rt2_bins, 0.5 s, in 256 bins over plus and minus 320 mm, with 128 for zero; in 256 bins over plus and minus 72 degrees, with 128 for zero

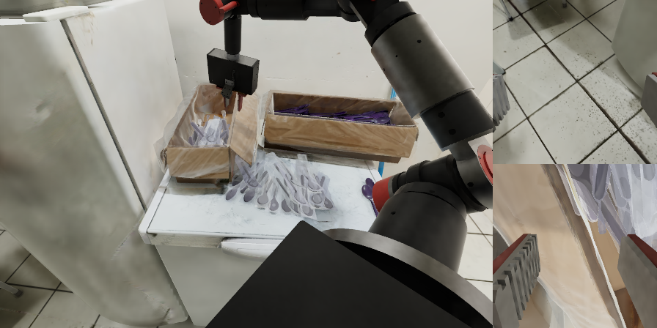R 595 -531 206, 18 -11 -98, 94 32 13, 40. L 541 387 -181, 74 0 -68, -3 -100 -3, 70. Base. Head -48 40. Camera 82 -43 547, 52 -56 -64, -74 -68 -1

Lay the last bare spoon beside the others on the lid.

0 85 45 139 128 118 51 110 128 128 128 128 128 128 0 128 128 128 128 128
